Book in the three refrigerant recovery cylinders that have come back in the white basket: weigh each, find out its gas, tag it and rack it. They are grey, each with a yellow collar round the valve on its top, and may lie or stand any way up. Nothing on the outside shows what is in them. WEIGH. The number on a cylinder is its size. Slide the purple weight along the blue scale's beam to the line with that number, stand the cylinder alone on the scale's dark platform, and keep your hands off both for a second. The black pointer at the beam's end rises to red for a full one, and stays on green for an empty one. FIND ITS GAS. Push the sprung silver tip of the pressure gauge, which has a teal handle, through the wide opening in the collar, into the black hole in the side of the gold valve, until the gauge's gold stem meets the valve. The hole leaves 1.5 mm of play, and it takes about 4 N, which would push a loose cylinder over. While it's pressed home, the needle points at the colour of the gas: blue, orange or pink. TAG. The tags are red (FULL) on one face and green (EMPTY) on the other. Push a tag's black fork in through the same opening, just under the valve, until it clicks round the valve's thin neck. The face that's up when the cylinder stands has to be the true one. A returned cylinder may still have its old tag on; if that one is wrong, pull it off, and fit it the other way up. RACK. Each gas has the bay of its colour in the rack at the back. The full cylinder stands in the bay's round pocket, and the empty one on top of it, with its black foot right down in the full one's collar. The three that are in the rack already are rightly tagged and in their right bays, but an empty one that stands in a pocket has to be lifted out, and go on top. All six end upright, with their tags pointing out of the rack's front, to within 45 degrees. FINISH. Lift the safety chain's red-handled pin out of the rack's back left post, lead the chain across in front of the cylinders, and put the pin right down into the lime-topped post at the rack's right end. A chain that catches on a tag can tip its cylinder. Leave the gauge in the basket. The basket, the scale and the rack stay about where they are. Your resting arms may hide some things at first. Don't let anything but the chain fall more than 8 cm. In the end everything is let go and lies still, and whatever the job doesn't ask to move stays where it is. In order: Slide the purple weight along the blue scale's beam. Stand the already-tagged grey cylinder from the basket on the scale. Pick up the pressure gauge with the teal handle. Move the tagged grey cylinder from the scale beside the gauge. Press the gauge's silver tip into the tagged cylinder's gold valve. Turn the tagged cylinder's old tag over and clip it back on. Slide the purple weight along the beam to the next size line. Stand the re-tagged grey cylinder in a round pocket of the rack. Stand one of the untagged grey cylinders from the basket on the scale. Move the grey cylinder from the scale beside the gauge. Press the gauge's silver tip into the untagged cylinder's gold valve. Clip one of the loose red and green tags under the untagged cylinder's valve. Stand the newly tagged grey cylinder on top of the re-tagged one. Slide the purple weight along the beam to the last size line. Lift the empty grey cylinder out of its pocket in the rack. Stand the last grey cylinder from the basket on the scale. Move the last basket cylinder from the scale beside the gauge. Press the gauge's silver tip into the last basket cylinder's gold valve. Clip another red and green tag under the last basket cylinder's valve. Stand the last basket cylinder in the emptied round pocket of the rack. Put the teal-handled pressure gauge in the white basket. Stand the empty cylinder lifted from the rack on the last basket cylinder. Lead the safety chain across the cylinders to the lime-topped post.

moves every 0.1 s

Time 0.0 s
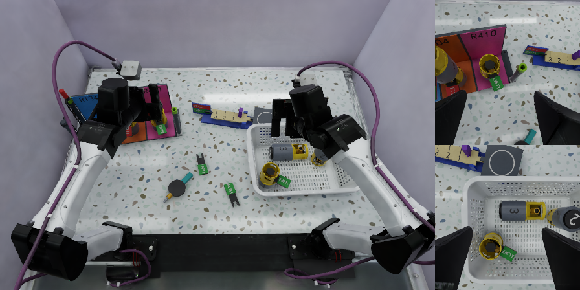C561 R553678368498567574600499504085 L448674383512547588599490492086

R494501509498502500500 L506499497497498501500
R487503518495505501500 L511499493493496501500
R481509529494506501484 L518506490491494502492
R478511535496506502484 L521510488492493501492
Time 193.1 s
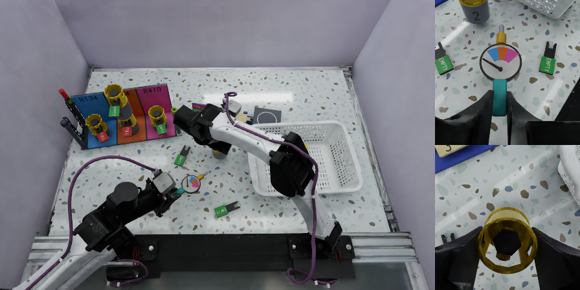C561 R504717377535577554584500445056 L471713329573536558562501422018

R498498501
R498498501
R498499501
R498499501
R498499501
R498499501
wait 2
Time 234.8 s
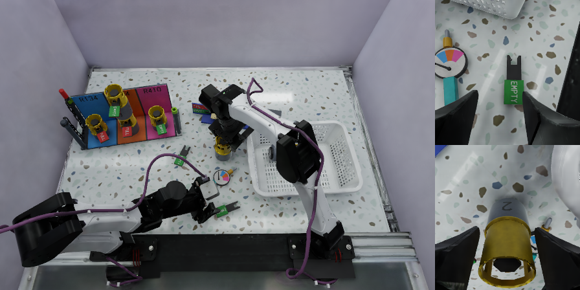C561 R510725379519596519571500430067 L500728326584542535539498408057

R490490491491499510500 L498498496502497501500
R490490491492498509500 L497500499502497502500
R490491491492498508500 L497501501502497502500
R491493490492498508500 L498501499502498501500
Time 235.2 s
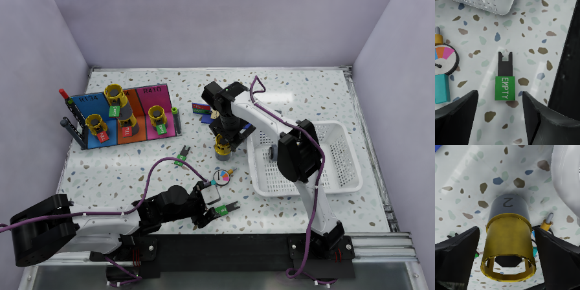C561 R509724379514598515570501429067 L500728322584544533537498407057

R491494491492498508500 L500499498502499500500
R492494491492498508500 L500498499502499500500
R492493491492498508500 L500498499502500500500
R492493491493497507500 L499498501
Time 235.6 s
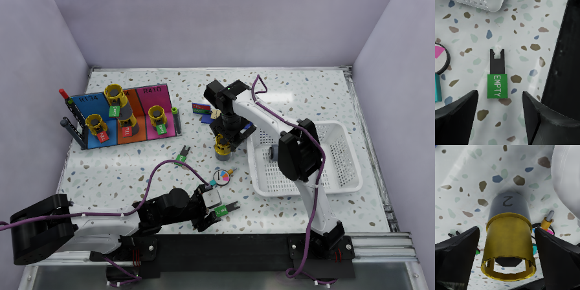C561 R509725379511599512569501428067 L501729319584545530535498406057

R491493491492497508500 L499497504503498499500
R491493491491498509500 L499497506503497499500
R490493491490498510500 L499497506503497499500
R491492491490498511500 L499497507503497499500
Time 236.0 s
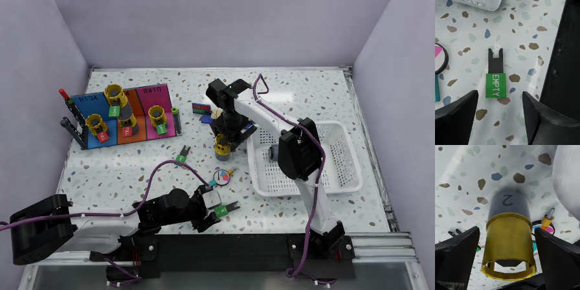C561 R509725379507599507568501427067 L501729319584545529534498406057

R491492491491498510500 L499497507503497499500
R490491490493497508500 L499497506503497499500
R490491490494497507500 L500497505503498499500
R490491490495497506500 L500497504502498499500
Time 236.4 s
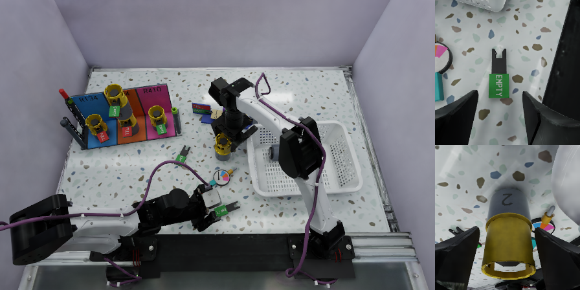C561 R509725379504600504568500426067 L501729320583545532536499407057

R490491491496497505500 L501498502
R492492493496497505500 L501498501
R494495494497498503500
R497498495498498502500
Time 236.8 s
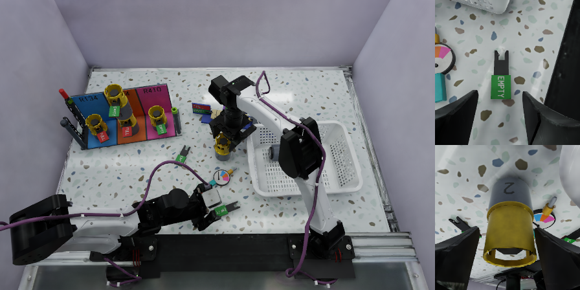C561 R507723377500600502569501428067 L501728321583544533537500407057

R499501497
hold
R500502500500500499474
R501502500500501499474
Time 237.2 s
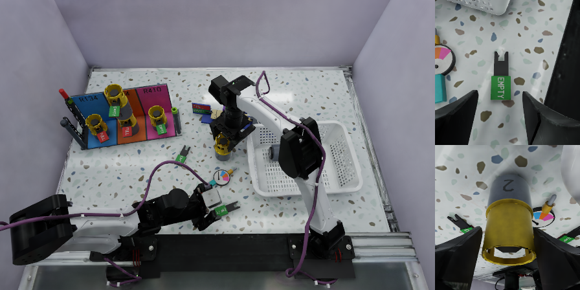C561 R506722377499600500570501428058 L501728321584544533537500407057

R501502500500501499481
R501502502501501499487
R501501501501501499487
R501501501501501499486
R501501502
R501502502
R501502501
R501501501
R501501501
R501501501
R501501501
R501501501
R501501501
R501501501
R501501501
R501501501
R501501501
R501501501 L500506501
R501501501 L501511503
